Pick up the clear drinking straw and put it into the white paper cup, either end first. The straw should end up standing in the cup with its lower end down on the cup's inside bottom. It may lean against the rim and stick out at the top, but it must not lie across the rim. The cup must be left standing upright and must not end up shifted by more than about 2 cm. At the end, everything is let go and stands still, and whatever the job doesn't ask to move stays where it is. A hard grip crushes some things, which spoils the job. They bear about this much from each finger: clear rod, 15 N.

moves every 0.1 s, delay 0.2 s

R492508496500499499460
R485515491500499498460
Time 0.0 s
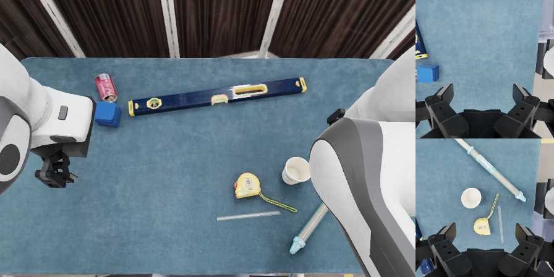C569 R557639291500600497496497400085e553552175 L433638295499600498496498400085e427552179

R478523488501499497460
R477524487501499497460
R479523488501499498465
R479525489501499498474
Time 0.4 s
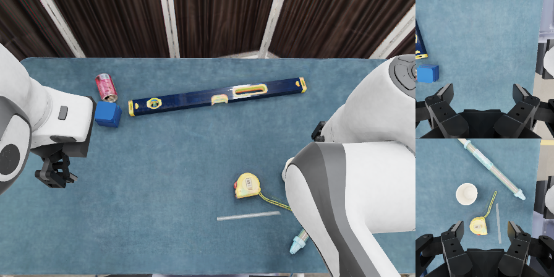C569 R551645288504600497498497400059e553553173 L433638295499600498496498400085e427552179

R480526490501499498483
R480526489501499497492
R481526491501499497500
R482528491500498497500
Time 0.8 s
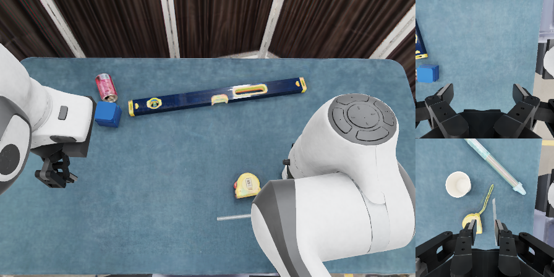C569 R542656283507600498500498400028e554554172 L433638295499600498496498400085e427552179

R483529492500498497500
R484529493501499497500
R484529493501499497500
R485530492500499497500
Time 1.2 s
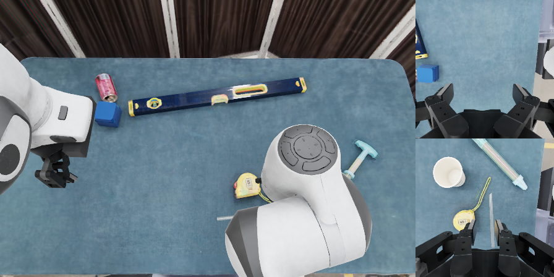C569 R535667279512599499502499400028e553552176 L433638295499600498496498400085e427552179

R486532494500499497500
R488532495501498497500
R489532495501498497500
R492531496501499497500
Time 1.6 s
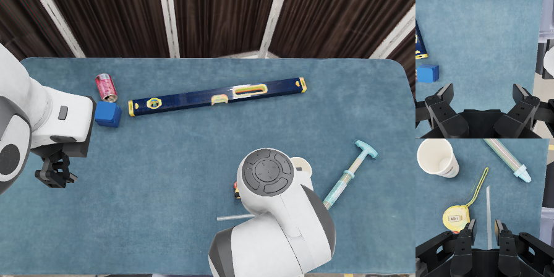C569 R529679276516599500505499400028e550548185 L433638295499600498496498400085e427552179

R494528498501499497500
R496525499
R496520500500499498500
R498512500
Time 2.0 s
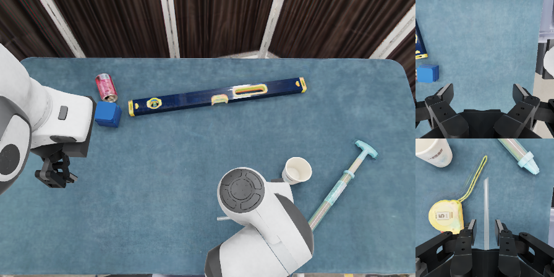C569 R526692274520598501507500400028e545545199 L433638295499600498496498400085e427552179

R498510501
R499509501501500499500
R499511500
R498509500500499499500
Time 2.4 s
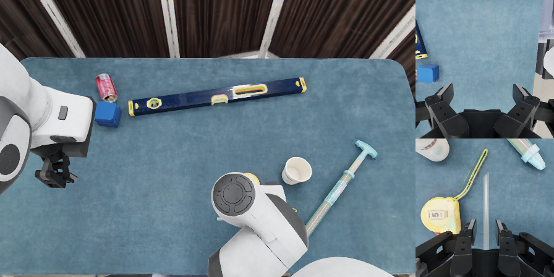C569 R525696273522598501508500400028e542545208 L433638295499600498496498400085e427552179

R498507501
R498507500
R499508500500500499500
R499506500
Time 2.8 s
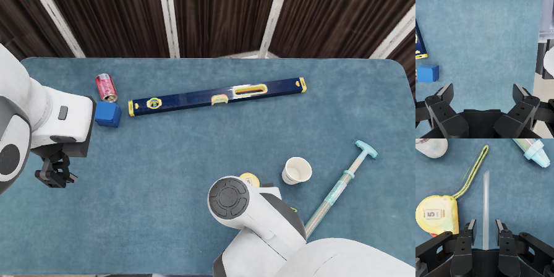C569 R525700273523597502509500400028e541545214 L433638295499600498496498400085e427552179

R499503501
hold
hold
hold
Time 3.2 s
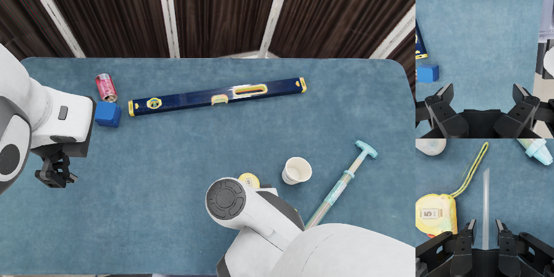C569 R525702273524597502509500400028e542546219 L433638295499600498496498400085e427552179

R499505500
R499510500
R498512500
R499510502
R499507502
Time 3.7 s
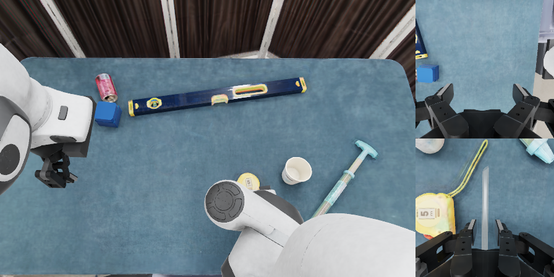C569 R524705273524597502509500400028e543546223 L433638295499600498496498400085e427552179

R500507500
R501507500
R501505502
R500504502
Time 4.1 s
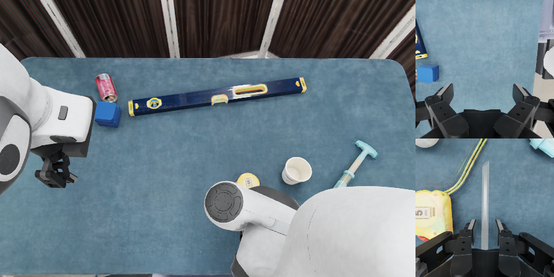C569 R524708273524597502509500400028e545547231 L433638295499600498496498400085e427552179

R500503501
R500502500
R501501500500500500483
R500501501500500500483
